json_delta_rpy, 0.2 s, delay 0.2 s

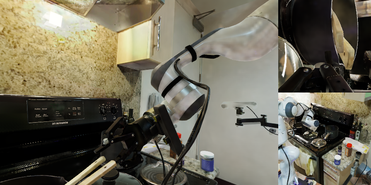R 575 249 205, 40 81 -42, 36 29 89, 43. Camera 343 525 360, 46 -89 3, -89 -46 5

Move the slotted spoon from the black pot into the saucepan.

{"arm": {"position": {"x": 0.0, "y": -0.4, "z": 0.0}, "rotation": {"roll": -0.1, "pitch": -0.1, "yaw": -0.1}, "grip": 0.04}}
